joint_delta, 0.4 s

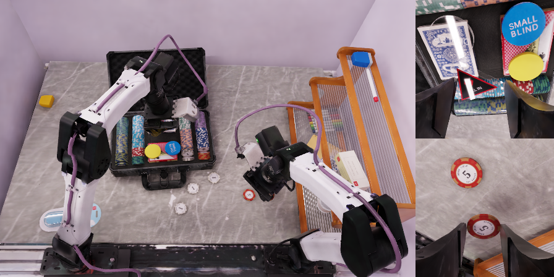R joints 23 75 44 -49 -5 -23, 189 -223 63, 14 15 -98, 72 -69 0, 39. L joints -28 125 116 -76 12 66, 383 110 119, 0 -23 -97, -100 5 -1, 57. Camera -166 1 953, 52 -5 -86, -1 -100 5

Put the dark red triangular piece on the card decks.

R500500500500500500487 L533582649447501463486
